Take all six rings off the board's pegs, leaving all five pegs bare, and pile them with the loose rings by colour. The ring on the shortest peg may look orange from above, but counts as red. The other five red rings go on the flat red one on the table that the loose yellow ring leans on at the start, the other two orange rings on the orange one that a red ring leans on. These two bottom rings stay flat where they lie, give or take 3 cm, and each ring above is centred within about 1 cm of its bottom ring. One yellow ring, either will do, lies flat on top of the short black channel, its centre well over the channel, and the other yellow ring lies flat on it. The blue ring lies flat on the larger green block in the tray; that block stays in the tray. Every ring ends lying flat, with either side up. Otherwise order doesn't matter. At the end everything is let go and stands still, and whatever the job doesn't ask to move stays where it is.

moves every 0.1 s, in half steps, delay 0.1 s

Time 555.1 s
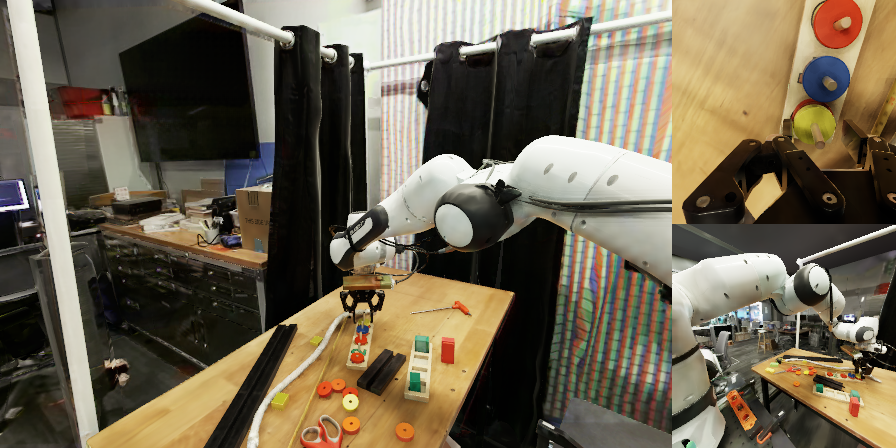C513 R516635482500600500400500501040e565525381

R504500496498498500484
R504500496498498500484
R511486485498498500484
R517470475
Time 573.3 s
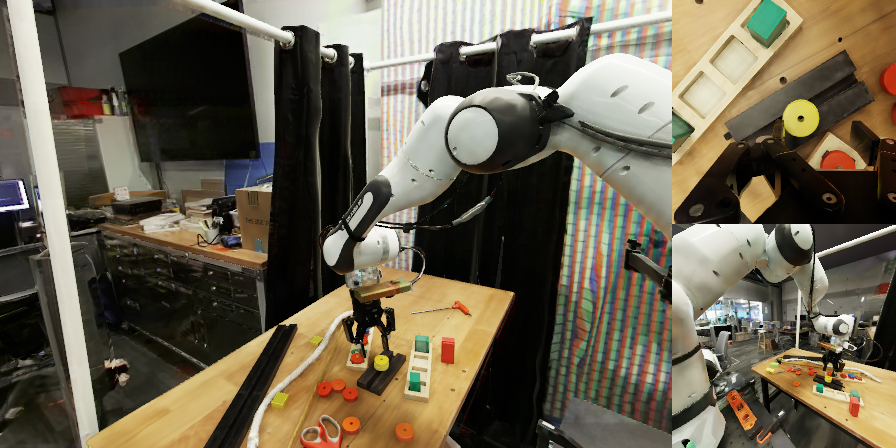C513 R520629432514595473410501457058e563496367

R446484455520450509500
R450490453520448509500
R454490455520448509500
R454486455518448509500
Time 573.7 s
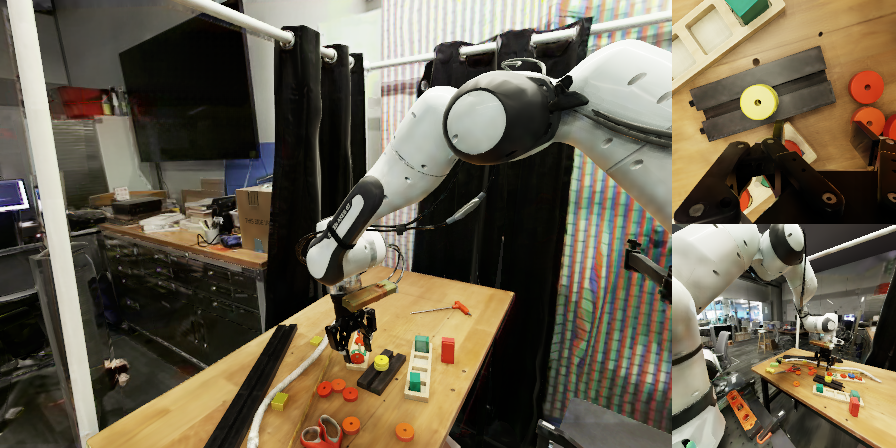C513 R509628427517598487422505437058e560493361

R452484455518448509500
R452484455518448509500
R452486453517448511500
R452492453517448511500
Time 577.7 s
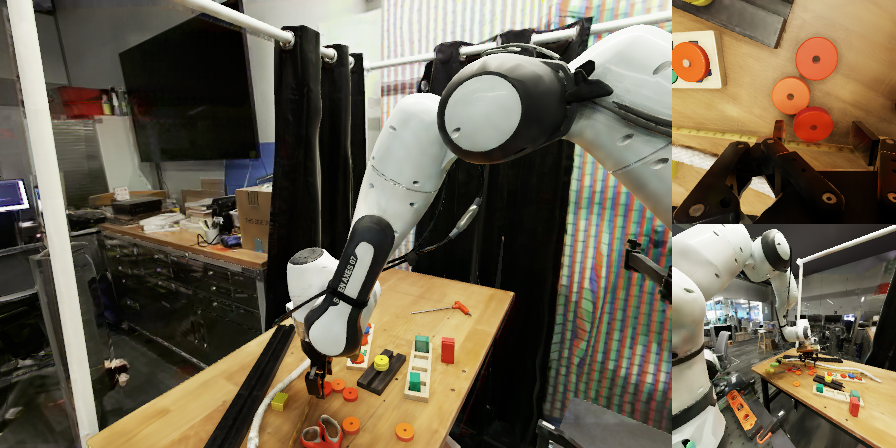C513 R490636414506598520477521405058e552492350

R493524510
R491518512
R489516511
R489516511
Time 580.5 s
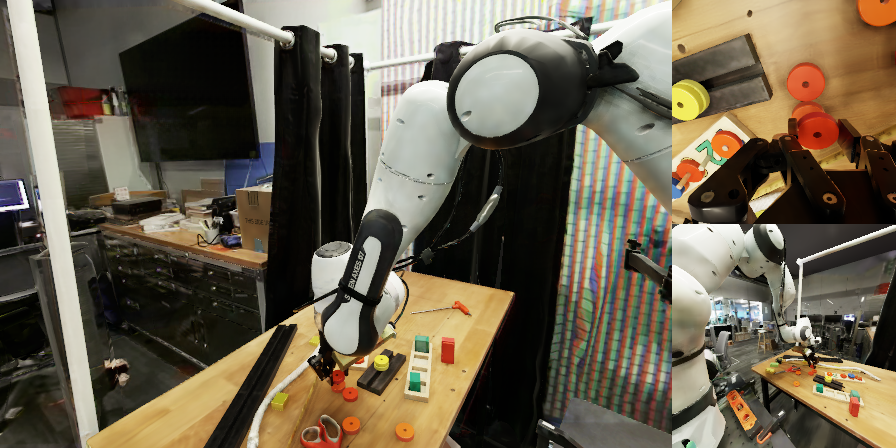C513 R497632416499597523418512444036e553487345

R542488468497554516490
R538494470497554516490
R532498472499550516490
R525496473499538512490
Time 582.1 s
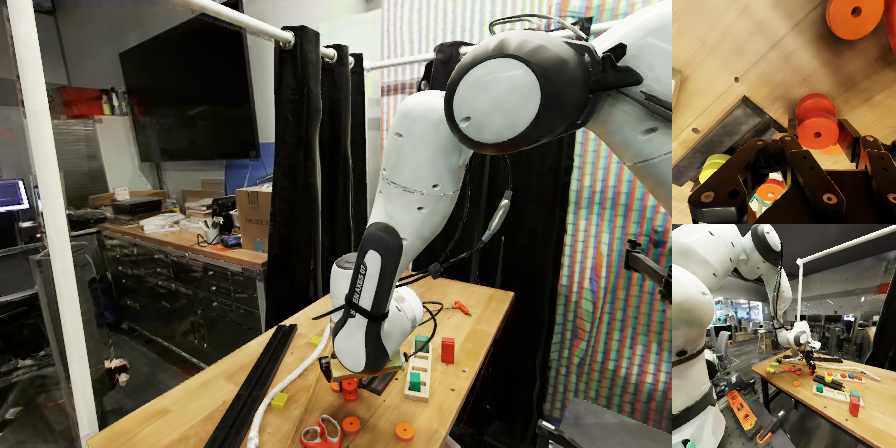C513 R504636413497597524402501481036e551487343

R505498486
R505498490
R504496494
R504494498
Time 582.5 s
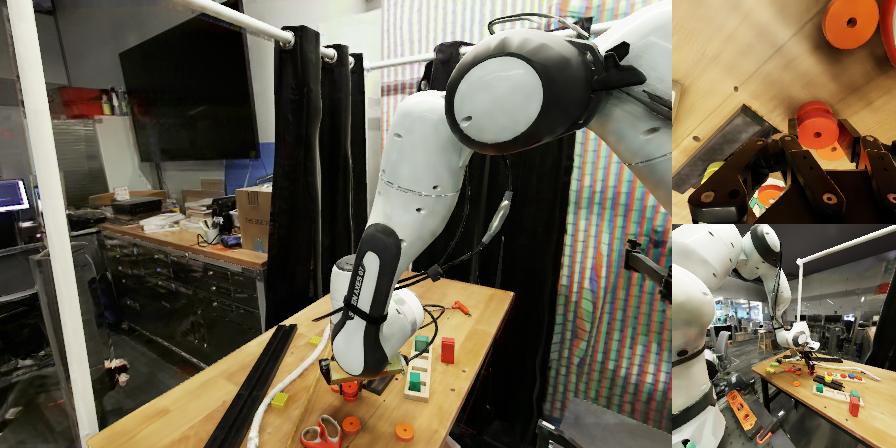C513 R504637411497597523402501483036e550487342

R502494500
R502494500
R502494500
R502494500
R502494500
hold
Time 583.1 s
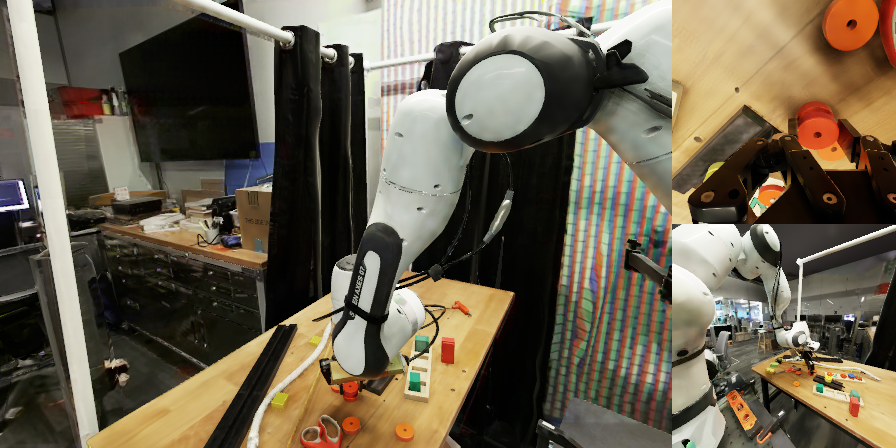C513 R504637411496597523402500483036e550487342

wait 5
R500508502
R498516502
R498518500
R496520500
R496518500
R496518502
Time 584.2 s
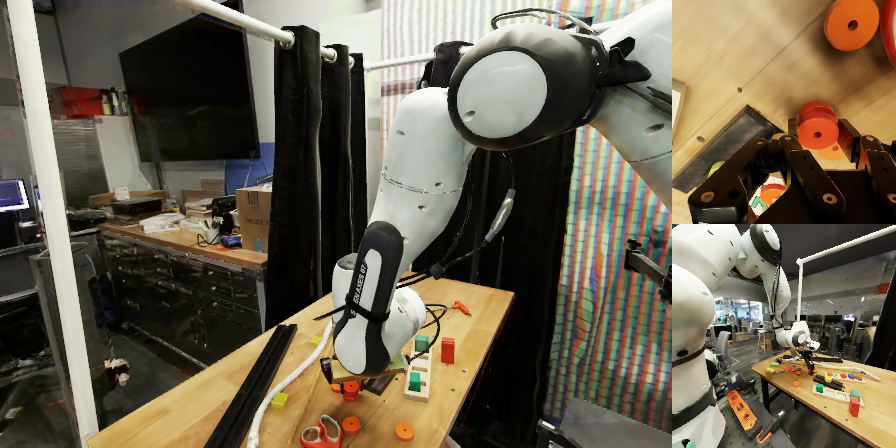C513 R505636411496597523401500483036e551487342

R494518502500498500522
R494518502500498500522
R494516502500498500522
R492512506502498502514
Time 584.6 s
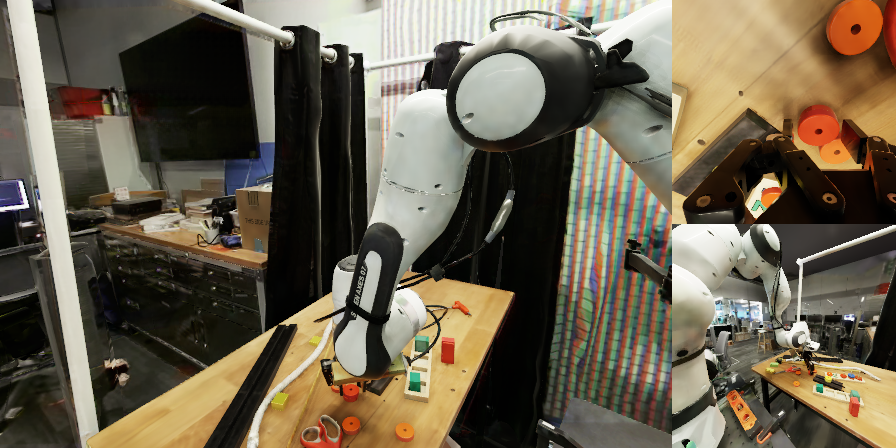C513 R505637410497597523401501483048e551487342

R496486502500498502505
R502462498
R521440477492494500500
R540422458486492497500
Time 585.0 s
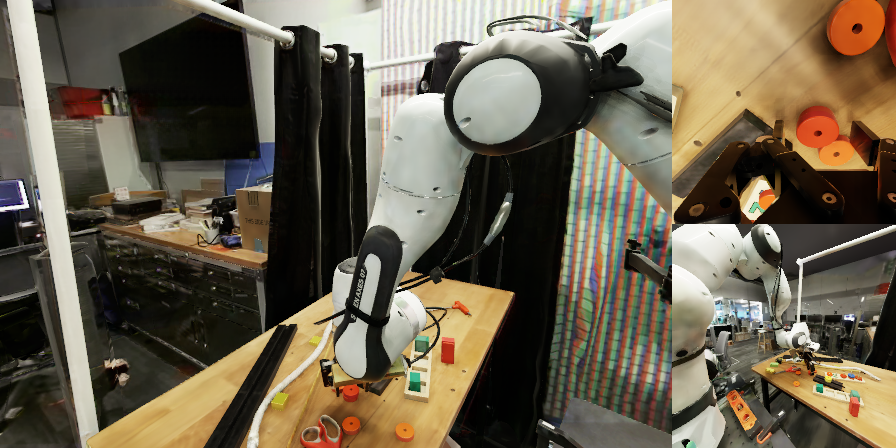C513 R504637411496597523402500482058e551487342

R566428433482490495500
R581440416478490493500
R583454412480490493500
R585468408480490493500
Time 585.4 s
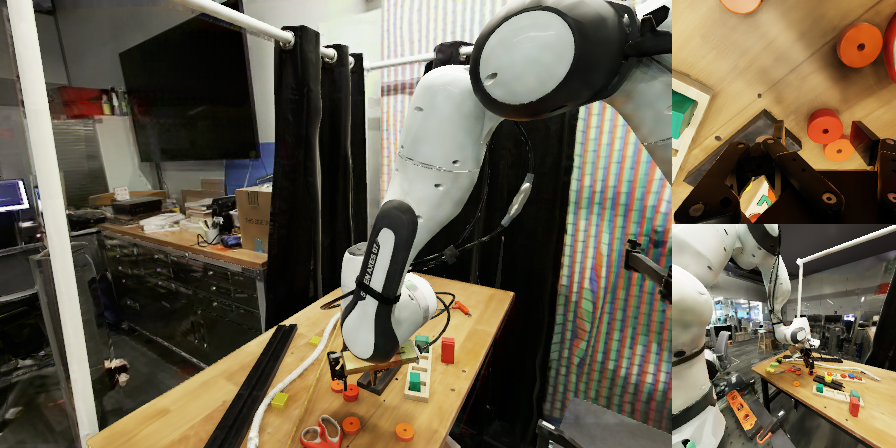C513 R510631406496598518403500477058e557480342

R587476407480488495500
R583482408480490495500
R577490418482490495500
R566496431484492495500
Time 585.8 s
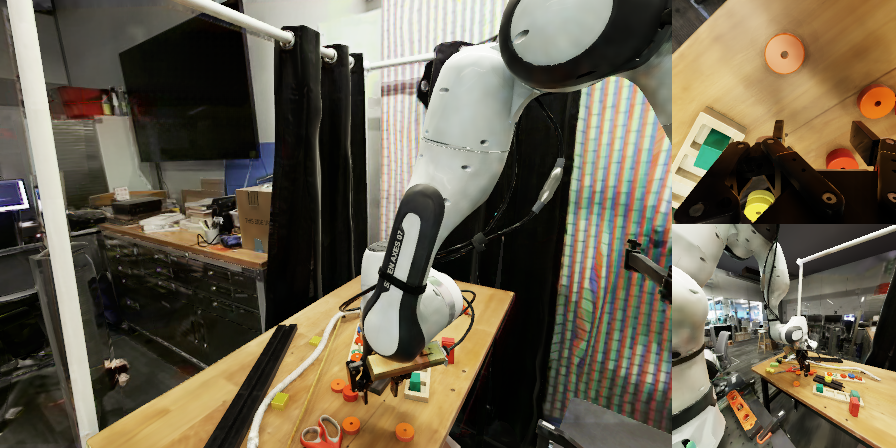C513 R520631396498600510404501472058e564475342

R555500441486494497500
R545502450488496497500
R536500458490496497500
R528500469492498500500
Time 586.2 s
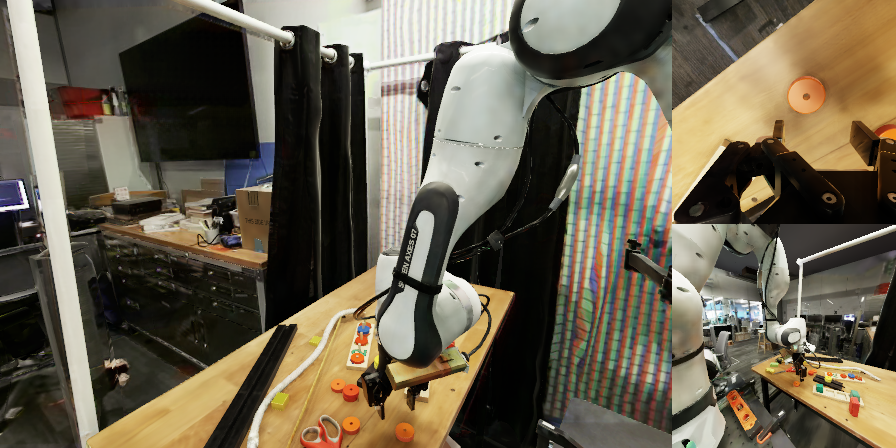C513 R527633389500600504405501468058e567473344

R519502475
R515504483
R513508485498500498500
R513512487498498498500
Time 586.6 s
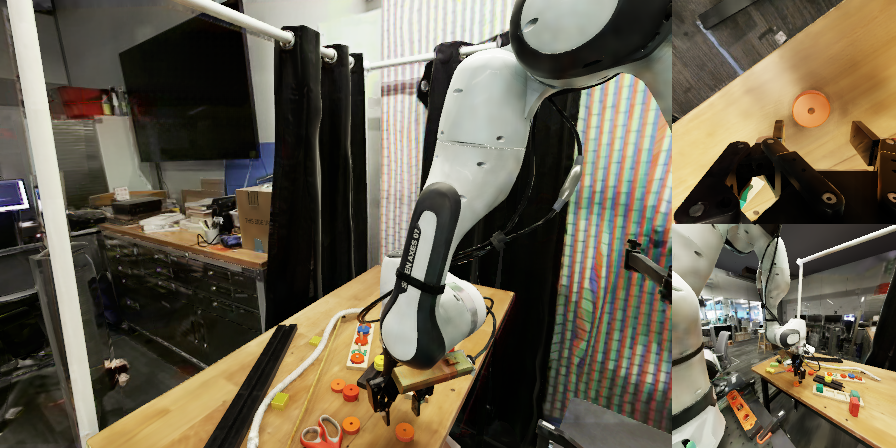C513 R529635387500600501405500468058e568473345

R511516487
R509514488
R506510492
R506504494
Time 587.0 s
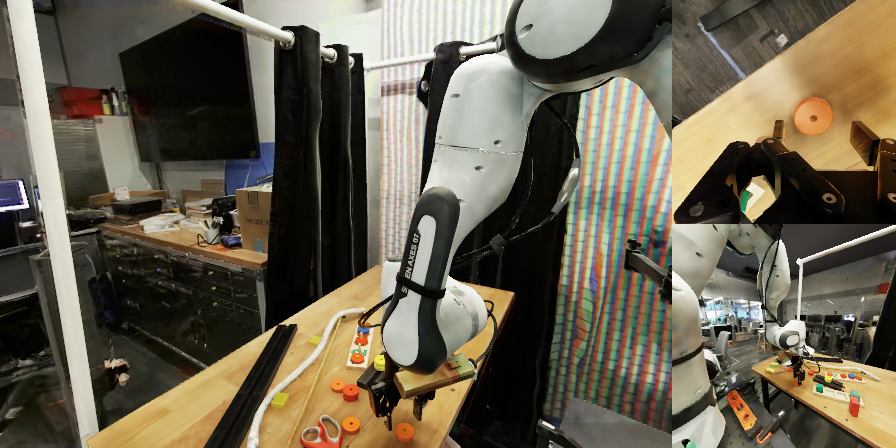C513 R529637386500600500406500467058e567474346

R506500496
R504500496
R504500496
R504500496
R504500496
R504500496
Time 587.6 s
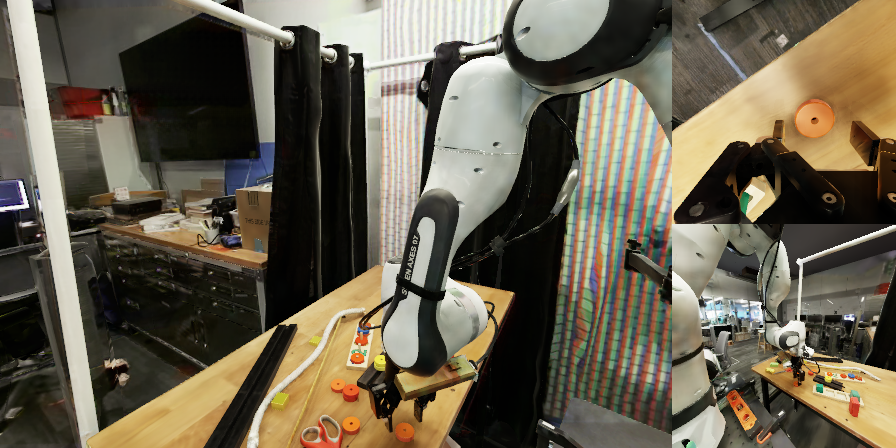C513 R530637386500600500406501467058e567474346

R504500496
R504498498
R502498498
hold
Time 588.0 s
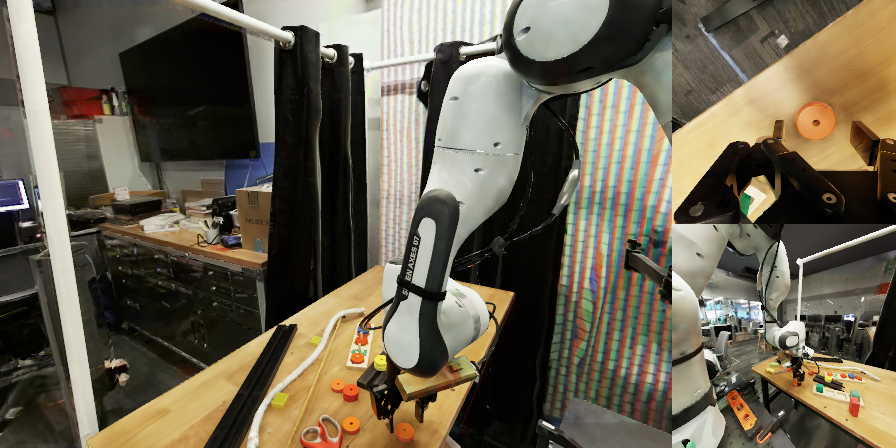C513 R530637385501600500406501467058e567475346

hold
R498508498
R498518498
R498522498
R500526498
R500520500
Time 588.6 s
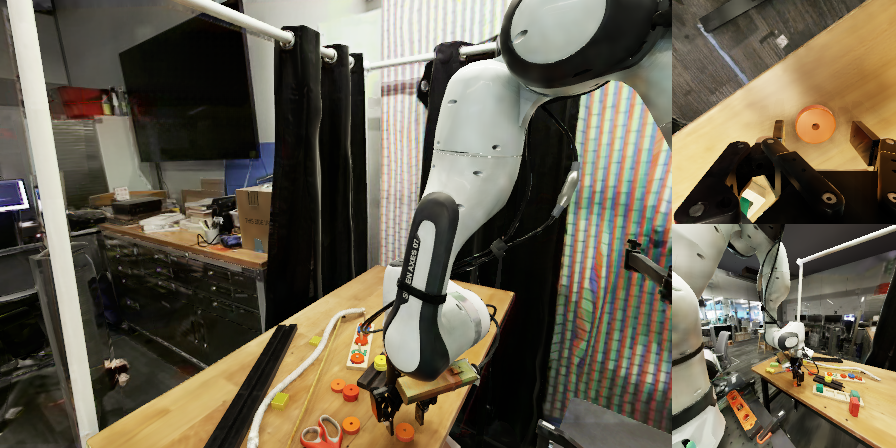C513 R530638384500600500406500467058e566475347

R498514502
R496508504
R496506506
R496506506500500500462
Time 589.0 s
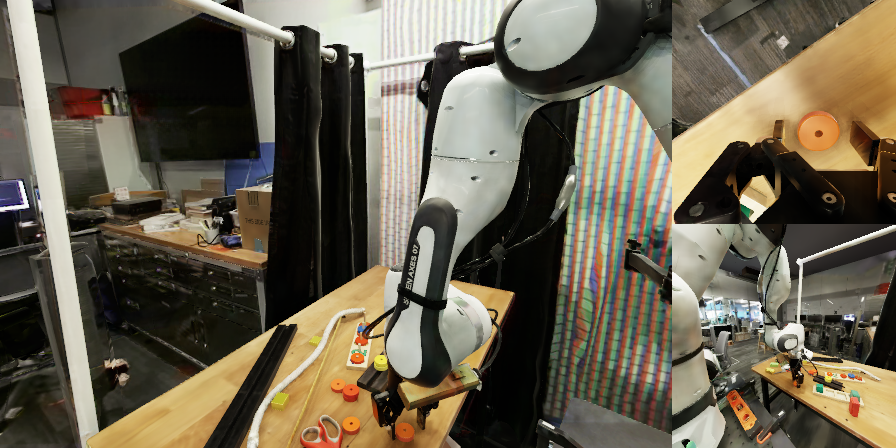C513 R531640384501600500406501467058e565476347

R496506506500500500462
R496506504498500500465
R496504504498500500475
R498504502500500500484
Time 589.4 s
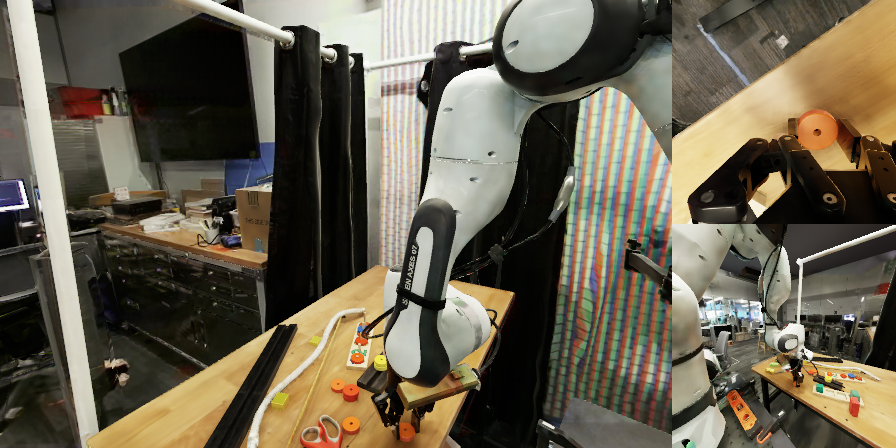C513 R530640385500600500406500467036e565477348

R498504500500500500484
R504484494500500500484
R508464492
R489434509500492500490
R472406529498486500490
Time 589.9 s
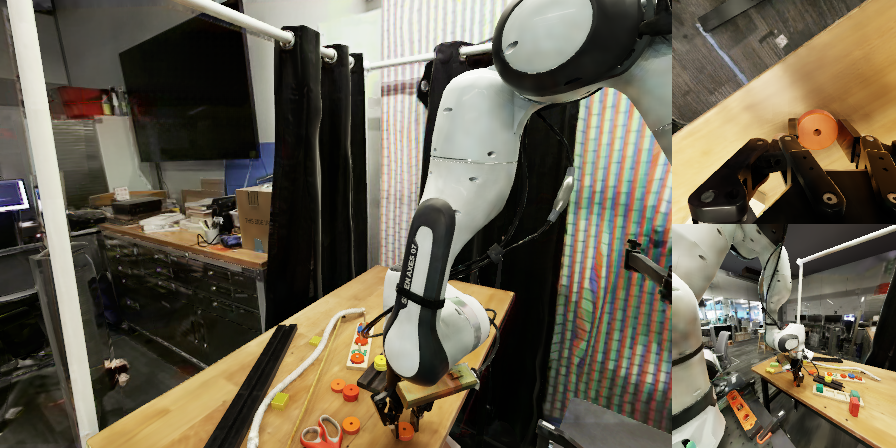C513 R530640385500600501406500466036e566476348

R455410546498482498490
R447422557498482498490
R445446563500482496490
R466468544500486494490
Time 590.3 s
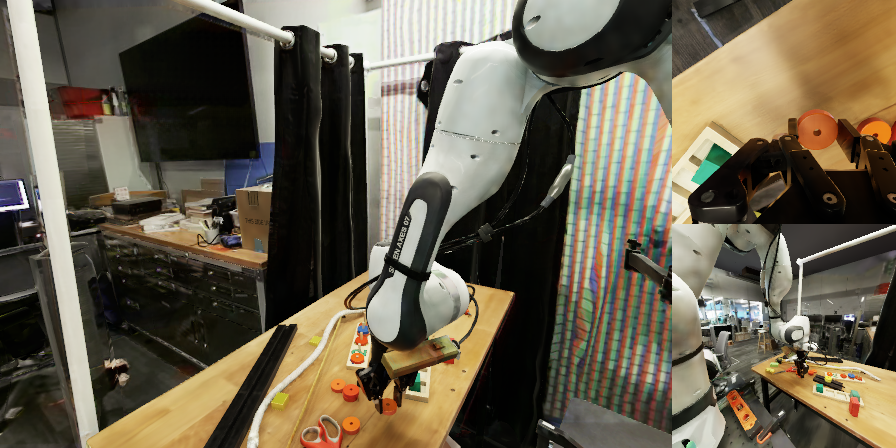C513 R522630392498600500408498460036e569473346

R465482546500486494490
R461494552498486494490
R453498562498484494490
R446500573500482494490
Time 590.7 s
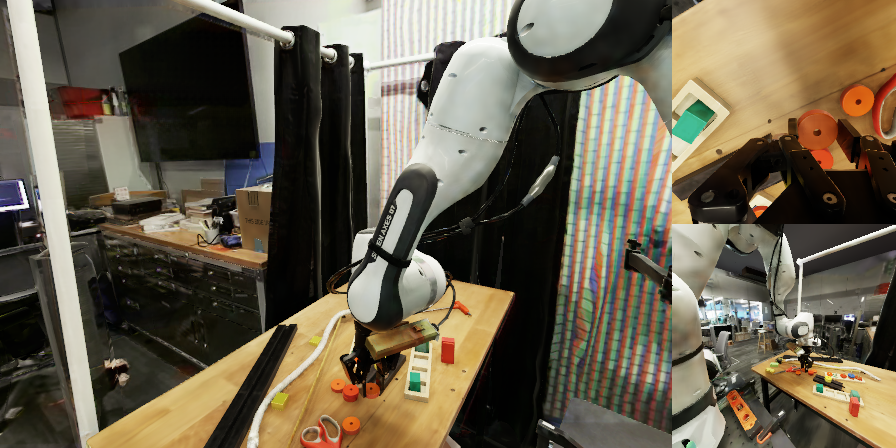C513 R514627399497600500411498454036e568474347

R442502577500482494490
R442502575500482494490
R446508569498484494490
R453512562498486494490
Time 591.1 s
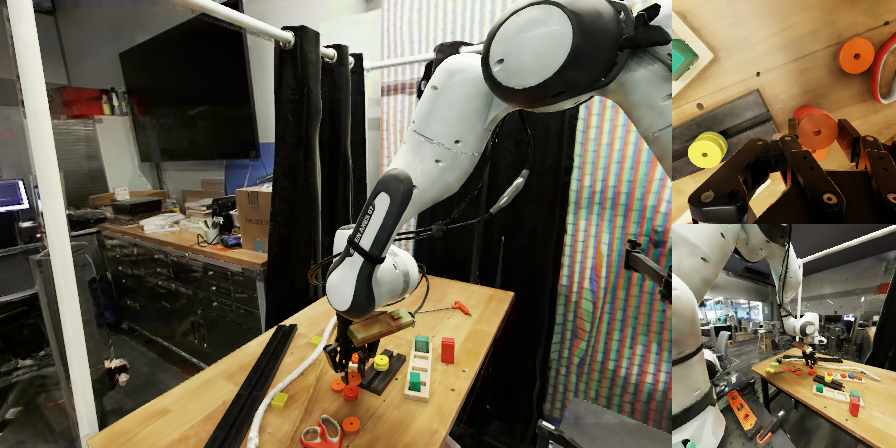C513 R505627409497600500415498447036e564480351

R459514552498486494490
R468514542500488494490
R474510535500490494490
R485510523500492494490
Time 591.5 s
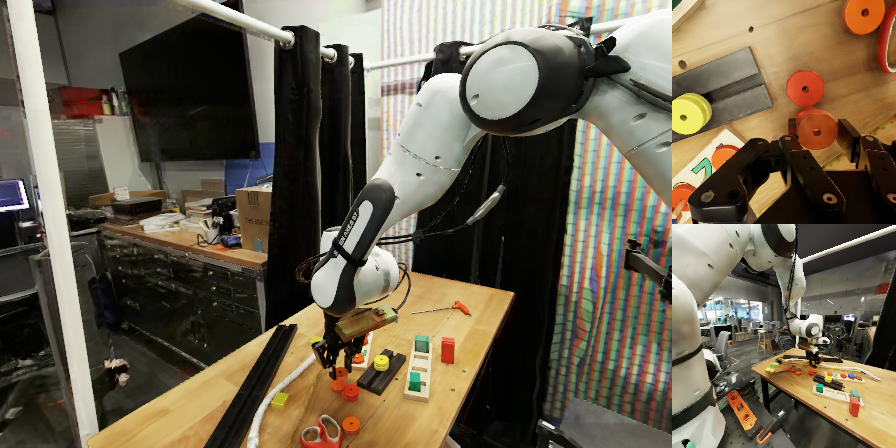C513 R498630416497600500418498442036e561486355

R493510516500494494490
R499510510500496494490
R504508508500496494490
R504508508500496494490
